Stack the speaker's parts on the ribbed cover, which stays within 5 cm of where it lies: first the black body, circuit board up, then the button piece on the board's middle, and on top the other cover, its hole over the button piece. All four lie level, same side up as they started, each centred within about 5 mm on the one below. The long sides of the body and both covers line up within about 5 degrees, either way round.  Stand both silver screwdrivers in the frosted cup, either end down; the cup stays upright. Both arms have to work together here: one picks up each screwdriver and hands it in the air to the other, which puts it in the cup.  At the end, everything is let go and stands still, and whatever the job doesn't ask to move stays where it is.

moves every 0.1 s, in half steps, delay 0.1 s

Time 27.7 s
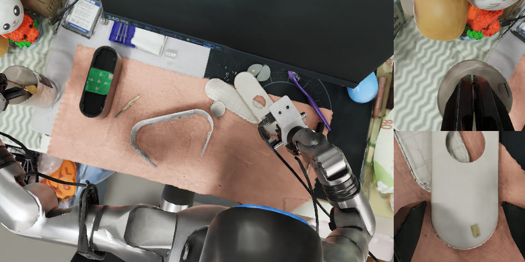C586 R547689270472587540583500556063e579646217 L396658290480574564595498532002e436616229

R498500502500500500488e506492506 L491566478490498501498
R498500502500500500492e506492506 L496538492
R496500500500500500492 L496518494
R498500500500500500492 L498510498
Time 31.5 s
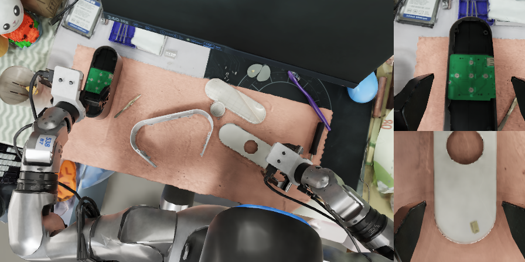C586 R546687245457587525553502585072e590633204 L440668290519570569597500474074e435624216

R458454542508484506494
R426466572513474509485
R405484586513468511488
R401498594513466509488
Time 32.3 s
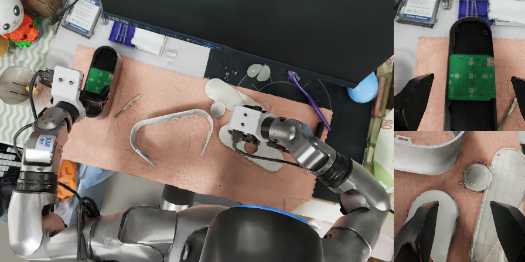C586 R520680270440577521524493597048e579638229 L440668290519570569597500474074e435624216

R472498538508490502500
R487494523506496502500
R491490515506496502500
R495490510
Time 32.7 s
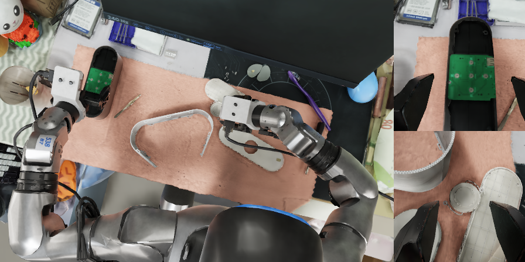C586 R516681274437576519519491598047e574638234 L440668290519570569597500474074e435624216

R496490508
R496490508
R494490508
R496490508
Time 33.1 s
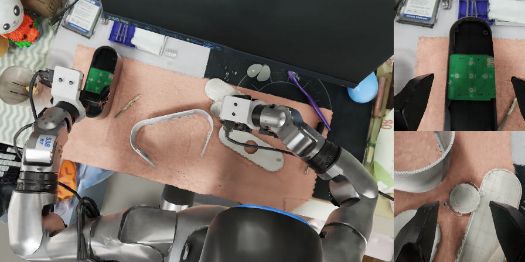C586 R516681275437575520519490598047e574638234 L440668290519570569597500474074e435624216

R496492506
R498494504
hold
hold
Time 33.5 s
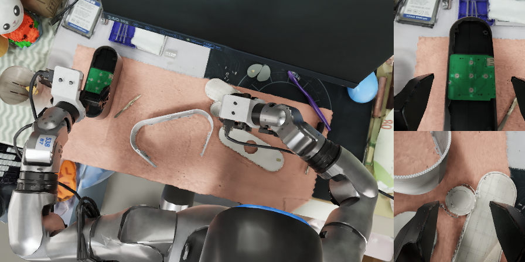C586 R515680275437575520518489598047e574638234 L440668290519570569597500474074e435624216

hold
R496508500500508500500 L500512506
R494518502500514500500 L503524512
R492538502500522502500 L503552514
R492550502502524502500 L503572514
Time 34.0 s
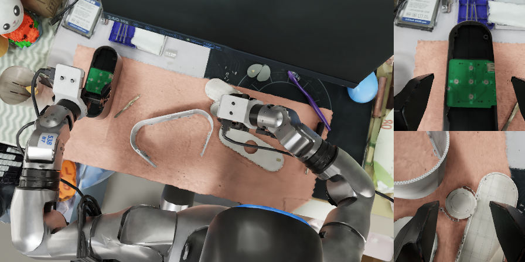C586 R514682276437574524524489596047e573640233 L441671293520568570597499474074e435626218

R498546504502518500500 L500568504
R502534502502508498500 L496558492492498502500
R504522498500502498495 L495534490494500502471
R502514494498500500495 L500516496496500500471
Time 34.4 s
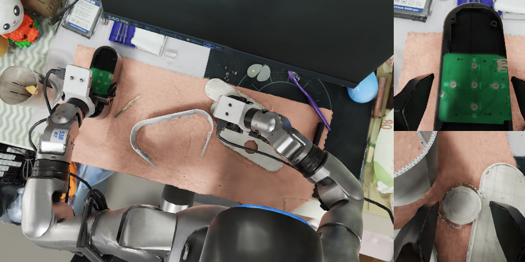C586 R513687277440574530532488594046e571644231 L441679294519569570597499474068e436629220

R500508494498500500486 L500508496496500500483
R500506494498500500489 L500508494496500500485
R498508492498500500494 L500508494496500500485
R500508492498500500495 L500508494496500500485
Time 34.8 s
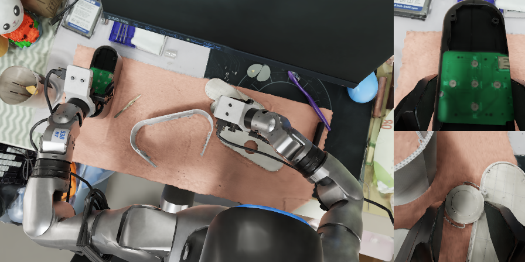C586 R513688277439573530532488594037e571644231 L441680294519569570597499474060e436630220

R500508494498500498495 L500498494
R502506494498500498495 L500486494
R506498494498500498505 L502454496
R510488493 L504426500500502500490
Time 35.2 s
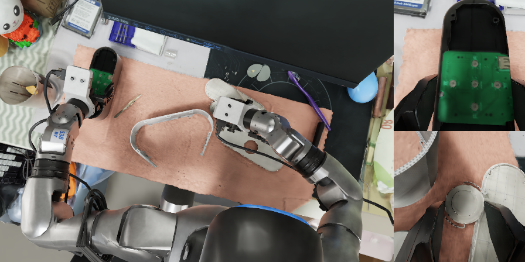C586 R513688277439573530532487594037e571644231 L441679292518571568597499474060e436628220

R520460491 L538404504510526491490
R524434491498498502500 L571392510519548485490
R530406472494492508500 L598412504521568479490
R535392454493488512500 L604432498521576481490
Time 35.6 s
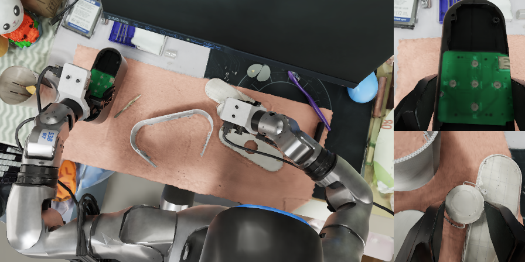C586 R519681274440575528531490594037e576640229 L449667290537570562589493455060e435622219

R520408427491484515500 L600448494521574481490
R495428410491482515500 L594460489517568483490
R479456413491486513500e512508467 L576468490513556485490
R476472427495490510500e503516474 L564472490511548487490e503508524
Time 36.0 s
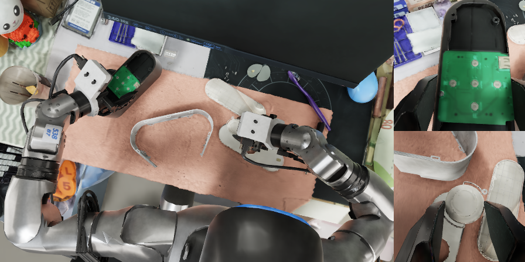C586 R522670262435573519524497597037e583636225 L464661288564561548566490425060e435621222

R481484453498494506500 L542478496509532489490e503510518
R488488471500494504500 L530484496508522492490
R495492488 L514492497504512496490
R498494496 L510486503506508498490
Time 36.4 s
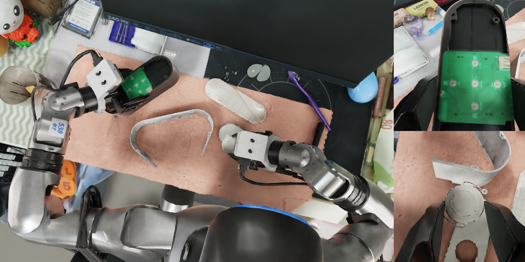C586 R519667253431572513520501598037e584638222 L471659287574556536551488415060e435622225

R500496500 L506484506508504498490
L506484506508502498490
L506484506508502498490
L506484508508502498490
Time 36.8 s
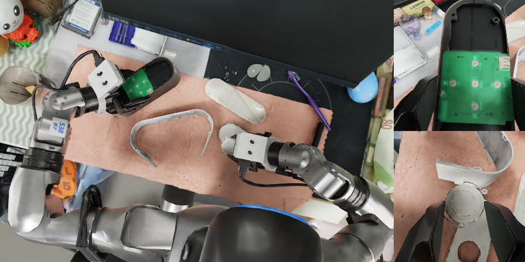C586 R519667252431571513519501598037e584638222 L471659286575556535550488414060e435622225

L504486506506502498490
L504490504
L502492504
L502496502
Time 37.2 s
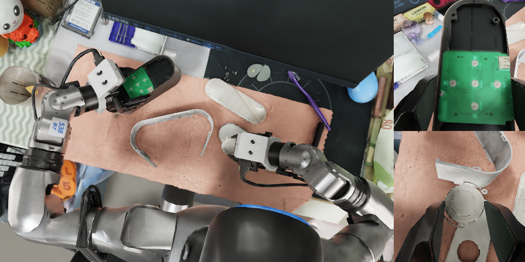C586 R519667252431571513520501598037e584638222 L471658287575555536549490413060e435621225

hold
hold
hold
L512500497500506500490
L524498493500512502490
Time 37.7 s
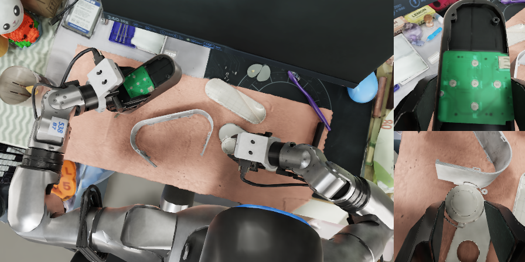C586 R519667252431571513520501598037e584638222 L472657288576554536548491413060e435621226

L555496485502528506490
L579496475502542508490
L610498470503558510490
L626504463501568514490
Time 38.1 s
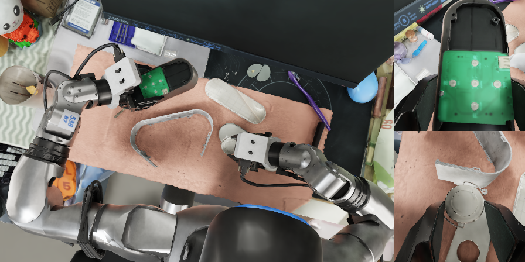C586 R519667252431571513520501598037e584638222 L483654286580556523531496405060e437620231

L624522463497576518490
L610552462492578527490
L589570479494576532490
L576568498500576532490
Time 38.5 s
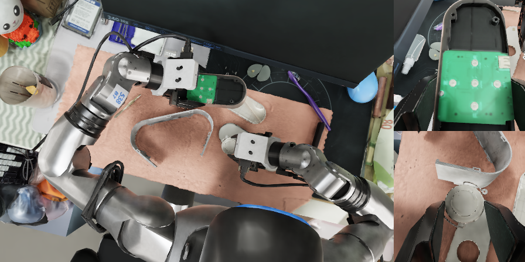C586 R519667252431571513520501598037e584638222 L510653282578560482476501403060e449627250

L572582506503560526490
L570598504503542522490
L554598501503520516490
L544580503505508510490
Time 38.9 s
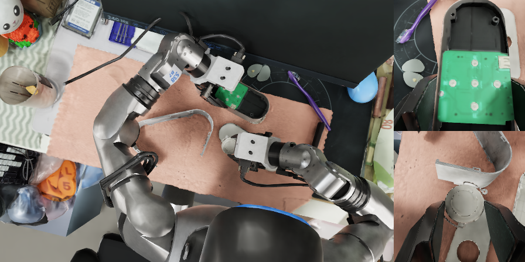C586 R519667252431571513520501598037e584638222 L524668281563567460448497414060e465634261

L524554505506502506490
L516538501
L506522500
L508510498
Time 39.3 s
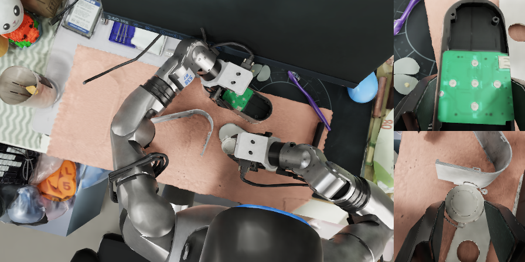C586 R519667252431571513520501598037e584638222 L527675282562569462449498414060e470637261

L508502496
L508502496
L508502496
L508500496
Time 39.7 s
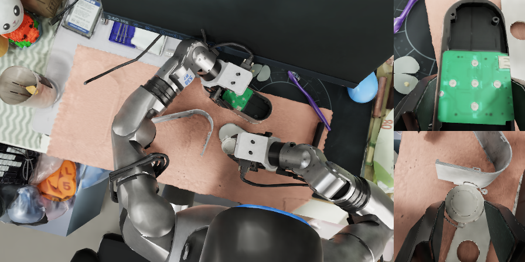C586 R519667252431571513520501598037e584638222 L527676282562569462449498414060e471638261

L506500496
L506498498
L504496500
hold
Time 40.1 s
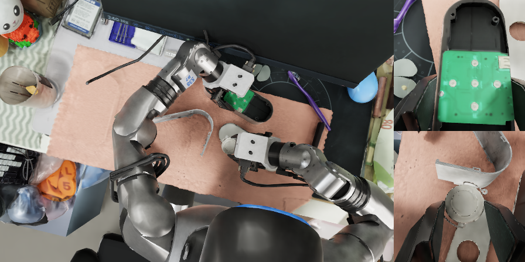C586 R519667252431571513520501598037e584638222 L527676281561569461448498415060e471638261

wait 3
L500506500
L500514500
L500512500500500500514
L498510500498500500514
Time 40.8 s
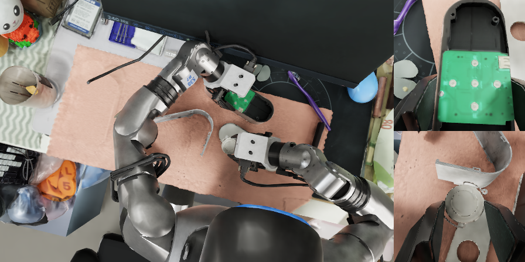C586 R519667252431571513520501598037e584638222 L528677282561569462447499415063e472638261

L496508498498498500511
L496508498
L496506498
L494508498
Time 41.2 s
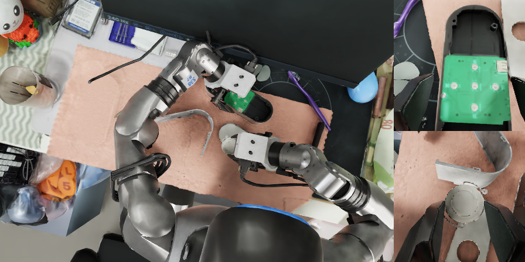C586 R519667252431571513520501598037e584638222 L528676282561569462447500415073e472638261

L494508498
L496506500
hold
hold
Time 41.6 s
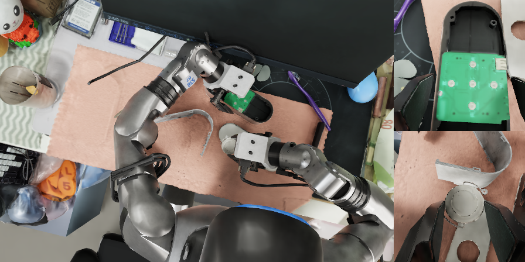C586 R519667252431571513520501598037e584638222 L528677281561569461447499415073e472638261

hold
hold
L496490502
L492480504
R503500514 L480452507
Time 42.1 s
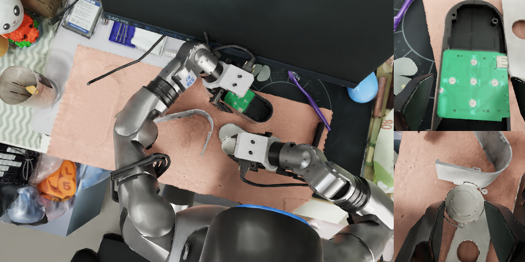C586 R519667252431571513520501598037e584638222 L527677282561569462449498414073e470638261

R505500526 L471428510500500496500
R514502561 L447438477501476482500
R521502589500502500500 L428462438502456468500
R527504617500504500500 L423480412504442460500
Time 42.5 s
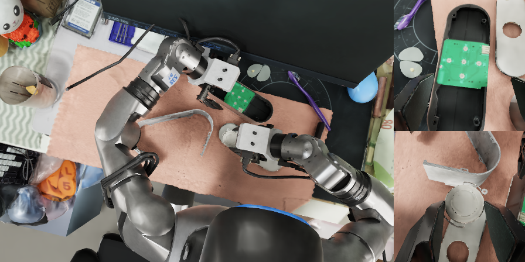C586 R520666261431571513520501598037e583636226 L514671279570566472463499407073e457634253

R527504627 L441472415511442451500e377452355
R526516607 L439462457515438447500e419438374
R525528581500504498500 L436452496517436445500
R517532543 L425442552519432447500
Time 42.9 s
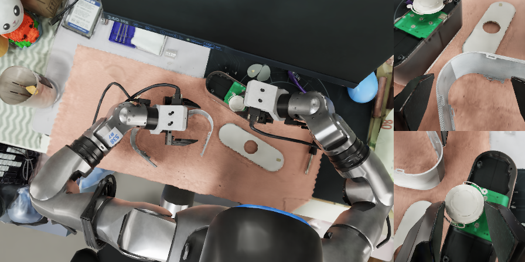C586 R523668278430570514521502598037e579633233 L501672266587550499498502400073e438630232

R509526522 L409444583517430453500
R503512510 L410448603514436459500
R500504506 L410458599506442466500
R498498504 L425470582503454474500
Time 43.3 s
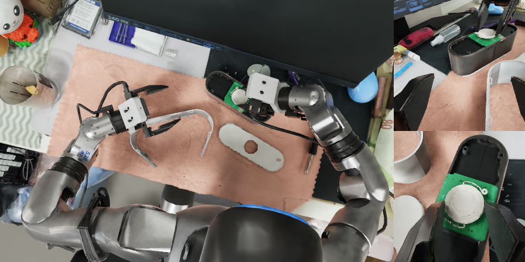C586 R525672281431571515522501598037e577634235 L486663280589523539539506408073e436630223

R498496504 L436478566501462478500e508528496
R498496504 L456486543499474484500e508522498
R498496504 L468494528497484490500
R498496504 L483498513498492498500
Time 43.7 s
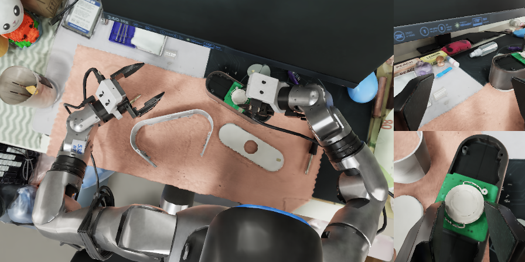C586 R525672281431571514522502598037e577634235 L476659292580511558559500419073e438634223

R498496504 L490502505
L496502498
L496502498
L498502496
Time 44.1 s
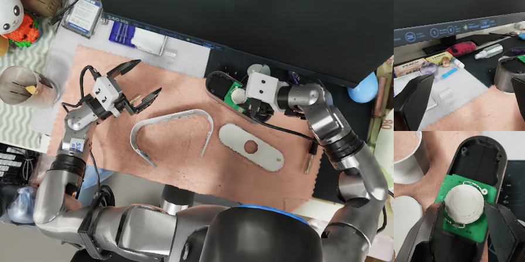C586 R525672282431571515522501598037e577634235 L475659293580510560560499420073e438634223

L496504496
L498502498
hold
hold
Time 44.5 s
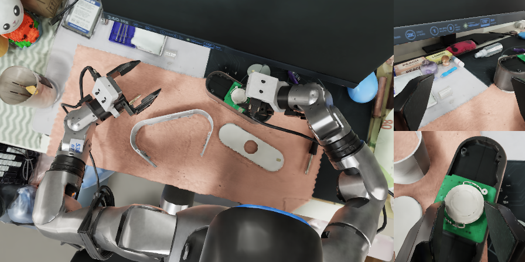C586 R525672282431571515522501598037e577634235 L475659292579511560560499420073e438634223

R502504498
R502508496
R500508496500500500514
R500506496500500500514
R500504496498500500510
R500504496
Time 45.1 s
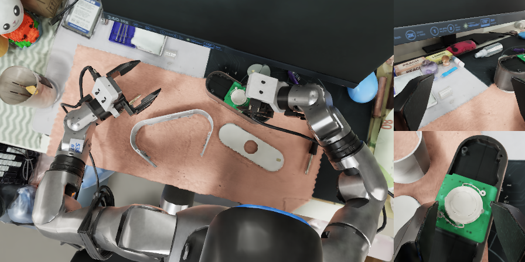C586 R525672282431571515521501598050e577634235 L475659292579511560560499420073e438634223

R500492496
R500478496
R510460469498504496500
R521446441498508494500
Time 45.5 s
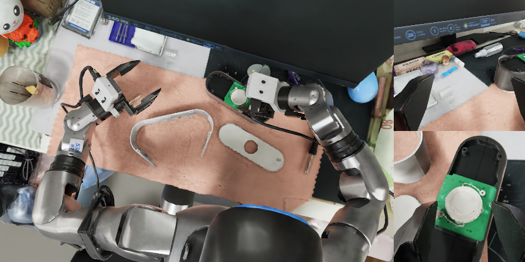C586 R525671281432572515522501598050e578634234 L475659292579511560560499420073e438634223

R532456394495514490512
R538468362493518486512
R538506362491524480514
R535536376491528475508
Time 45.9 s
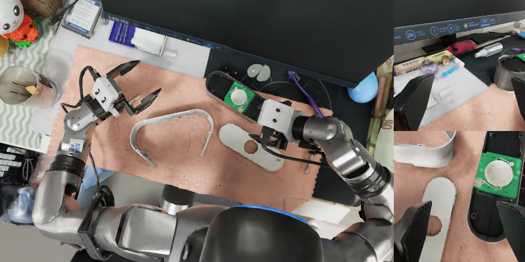C586 R533665264439577519533502594063e586632223 L475659292579511560560499420073e438634223

R522566427491528476507e491544450
R514580467493524476500
R508570494495516482500
R512558491493512486500
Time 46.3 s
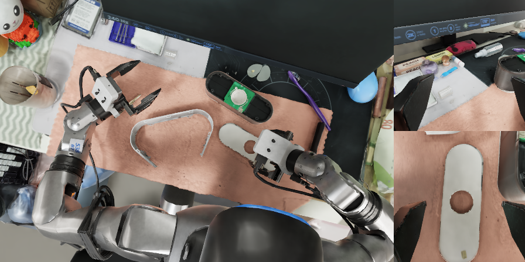C586 R535674252452584525547501588071e586638214 L475659292579511560560499420073e438634223

R510534491496506492500
R504518492496502496500
R500510492
R500508492
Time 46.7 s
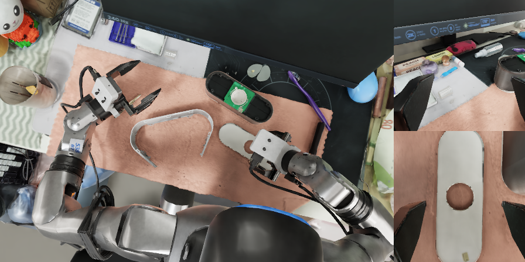C586 R536679252456586525550500586071e585640214 L475659292579511560560499420073e438634223

R502508492
R502508492
R502506494
R502504494
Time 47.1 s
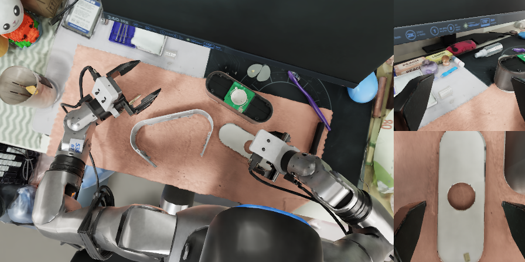C586 R536680252456587525550501587071e585640214 L475659292579511560560499420073e438634223

R502502496
hold
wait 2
R496510502
R492520504500502500500
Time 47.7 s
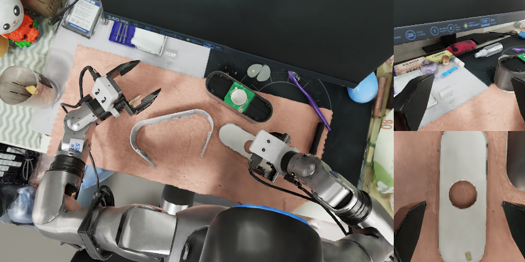C586 R536681251457587524550501587071e585640214 L475659292579511560560499420073e438634223

R490538509
R488548509
R492542506
R494530504
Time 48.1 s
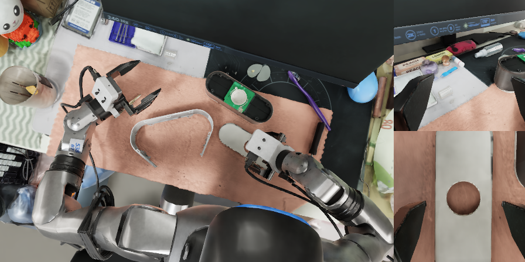C586 R535688252458587524551501586071e584642213 L475659292579511560560499420073e438634223

R496514504
R494506502
R498506496498500500479
R498506496498500500479
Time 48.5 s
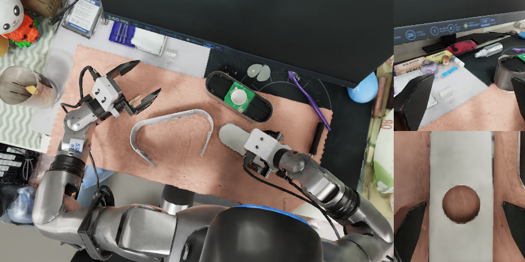C586 R534689253457586526551500586063e584642213 L475659292579511560560499420073e438634223

R502506496498502500488
R502506496498502500492
R502506496498502498492
R502504496496500498492
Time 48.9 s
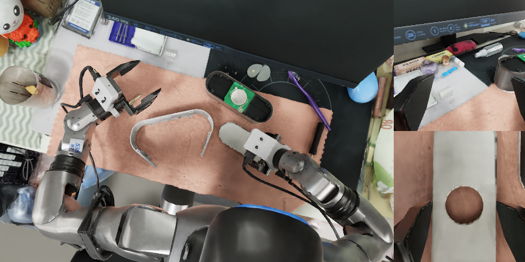C586 R534689253456586526551500586059e583642213 L475659292579511560560499420073e438634223

R502492496
R502478496
R502438496
R496400500
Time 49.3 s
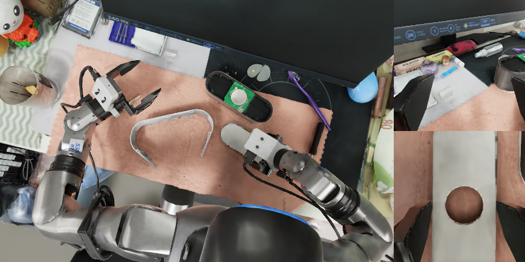C586 R535687252458588524552501586059e583642215 L475659292579511560560499420073e438634223

R502360506
R514344505502500502490
R488390543
R457438589492500508490
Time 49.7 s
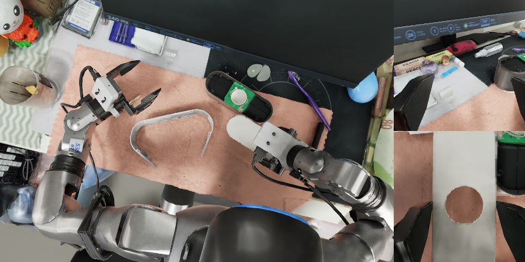C586 R537666256460587527551497586059e584635225 L475659292579511560560499420073e438634223

R441492620494504506490
R455534627496508498490
R468544606502508498490
R475546584504504500490
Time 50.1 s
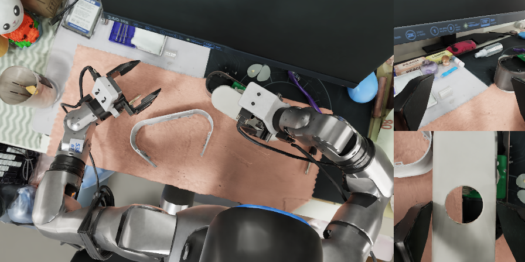C586 R527666276458588524552502585059e576628240 L475659292579511560560499420073e438634223

R487536547
R492520529506500502490
R495502516508500502490
R493494510506500504490
